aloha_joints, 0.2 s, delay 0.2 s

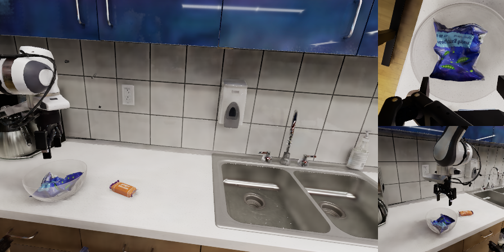R joints 21 10 -3 -137 2 147 84, 478 160 176, -1 1 -100, 93 36 0, 87. Camera -72 -358 499, 95 7 -31, 9 -99 6
[0.373, 0.181, -0.051, -2.386, 0.032, 2.570, 1.460, 1.00]

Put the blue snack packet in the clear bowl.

[0.395, 0.171, -0.072, -2.394, 0.011, 2.567, 1.486, 1.00]
